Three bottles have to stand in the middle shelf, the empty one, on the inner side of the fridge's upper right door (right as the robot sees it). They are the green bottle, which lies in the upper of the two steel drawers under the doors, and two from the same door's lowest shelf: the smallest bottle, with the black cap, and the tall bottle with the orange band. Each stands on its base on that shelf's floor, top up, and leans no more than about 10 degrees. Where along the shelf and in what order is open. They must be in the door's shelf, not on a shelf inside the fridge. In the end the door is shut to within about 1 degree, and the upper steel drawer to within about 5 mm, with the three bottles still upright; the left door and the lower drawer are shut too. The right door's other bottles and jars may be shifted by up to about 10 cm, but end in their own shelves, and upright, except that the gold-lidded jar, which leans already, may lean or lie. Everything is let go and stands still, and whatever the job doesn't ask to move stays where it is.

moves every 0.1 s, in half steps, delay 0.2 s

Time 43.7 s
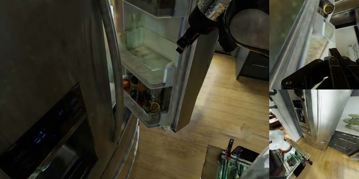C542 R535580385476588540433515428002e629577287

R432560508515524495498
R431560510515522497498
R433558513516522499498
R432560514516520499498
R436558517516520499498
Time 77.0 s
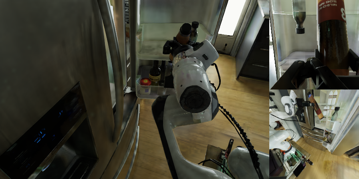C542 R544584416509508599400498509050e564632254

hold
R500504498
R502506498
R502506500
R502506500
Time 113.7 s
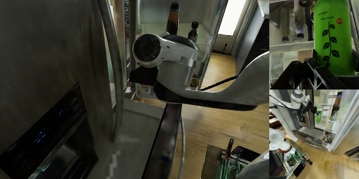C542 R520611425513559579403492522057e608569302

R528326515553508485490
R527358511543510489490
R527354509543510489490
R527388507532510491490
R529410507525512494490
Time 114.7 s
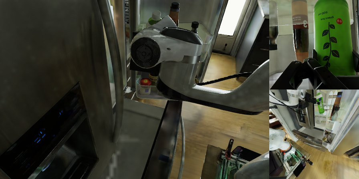C542 R519585427514533593402494517057e607570297

R518468499508508499490
R511484498504504501490
R504496501
hold
R500506502
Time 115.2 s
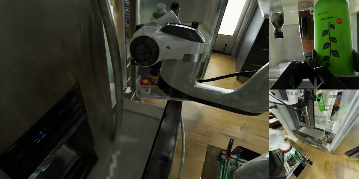C542 R523578427519527594402493521057e607571295

R498506502
R498506502
R498506502
R492496531509496497490
R488486559517494495490
R482480578521492494490
R474484591523488494490
R467484594523484494490
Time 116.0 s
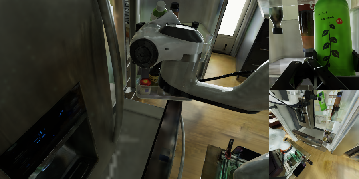C542 R523576431519521596402494521057e605571296

R466504587517484495490
R471522582509488497490
R477546575494492501490
R479560571481494505490
R481558564477496506490
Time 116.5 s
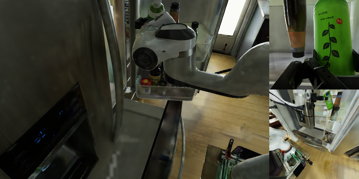C542 R522577447516508598401497516057e601569304

R482556558466496506490
R483552552458498507490
R484546546452498506490
R484542544450498505490
R485546540448498505490
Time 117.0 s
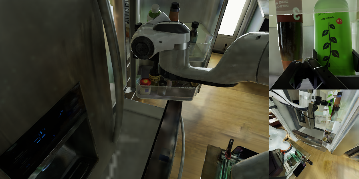C542 R522589457517525595402496519057e598568315

R486548534451500503490
R485542528459498503490
R482540519469498501490
R482536511478496500490
R483532503482496501490
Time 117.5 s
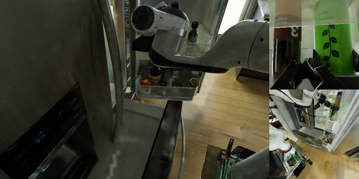C542 R522597463518550585402498522057e596568325

R484528499484496501490
R487522496486496500490
R489520496490496500490
R489522494492496499490
R489522494492496499490
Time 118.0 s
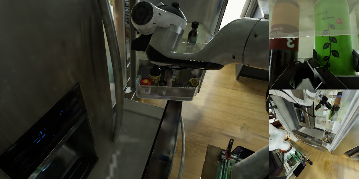C542 R521602465517556581402499522057e595569329

R489518492494496499490
R489514492494496499490
R489514492494496499490
R489514492494496499490
R489514492494496499490
R489514492494498499490
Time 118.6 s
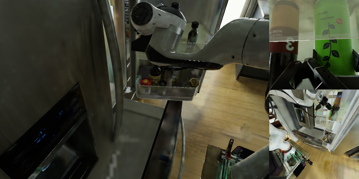C542 R521603466517557580402499522057e595569330

R491514492494498501490
R493512495
R494510497
R496510497
R496510497
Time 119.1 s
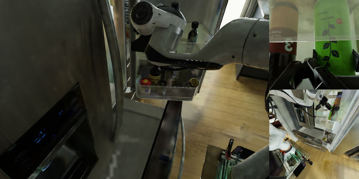C542 R520603465516558580402500520057e595569330

R496510497
R498510498498502502524
R498510498498500502524
R498510498500500500524
R500504500500500500518
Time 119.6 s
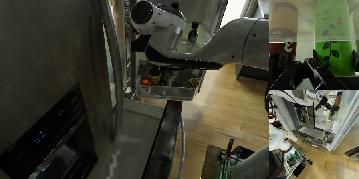C542 R520604465516559579402500520060e595569330

R506498503502502498510
R510492504
R510490504
R508490503
R508490503
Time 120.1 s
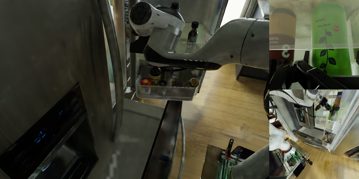C542 R519606464516560578402500520081e595569330

R508490503
R506492503
R504494501
R501488484
R498480465498500500500
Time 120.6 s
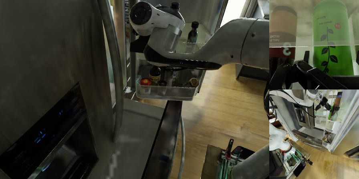C542 R520605465517559579402500521081e595569330

R508474441490498498500
R520472420482498499500
R543476418470496497488
R562482424463494493488
R579488443460490495467
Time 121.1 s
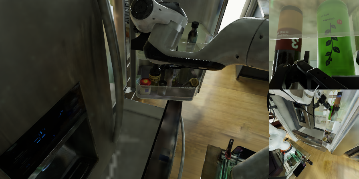C542 R522600458517562576402500522080e596568326

R586490460462488497476
R587488479467486502460
R588488487472484507460
R583488490476482510468
R585494489481482513460
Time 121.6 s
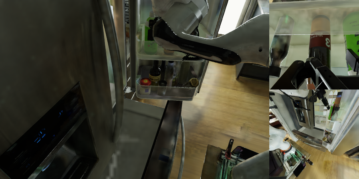C542 R538596450517577562402506519046e600568317

R588500485485482516468
R586504483489482516477
R584512482495480517486
R582518484501478518500
R580526484505478519500
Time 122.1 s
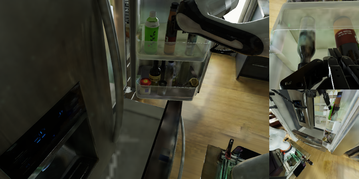C542 R556593450507584554401501512002e606568311

R575538487505480519500
R571548490507480519500
R554564505507482517500
R540576517507482516500
R514574523506486513500
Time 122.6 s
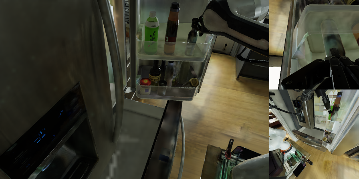C542 R573597449495584554400492504000e612569303

R496568524505488509500
R481546505505492507500
R473530489505492507500
R460514462507494507500
R448508438507494505500
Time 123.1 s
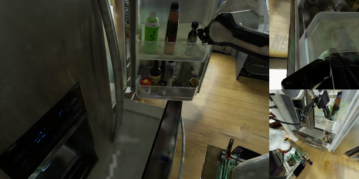C542 R578608451489583554401488499000e615570300

R439508420505494505500
R429512406503496505500
R426516400503496505500
R426518400
R424520403501498504500
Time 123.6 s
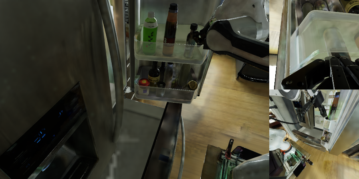C542 R570607444487581558401487496000e615572294

R421520407
R420520411499498504500
R417520416
R415520420499498504500
R414520424
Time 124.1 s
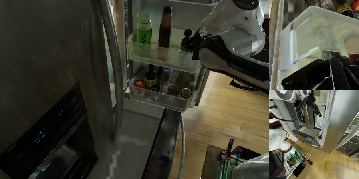C542 R557607430487579560401487495000e616576284

R409520427499498504500
R407520431
R404520434497496504500
R401520438497496506500
R396520443495496505500
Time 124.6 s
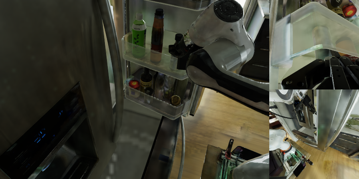C542 R543607419487577563401488495000e615578279

R394518447495496505500
R389516452495496503500
R385516459495496503500
R385516463495496503500
R385514472495496503500
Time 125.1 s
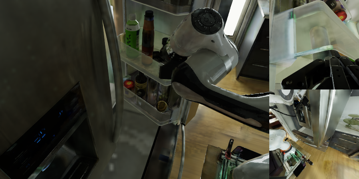C542 R527608411486575564401487494000e612578279

R388512478
R409506486
R430500492498496502500
R471466479
R506438465498496502500
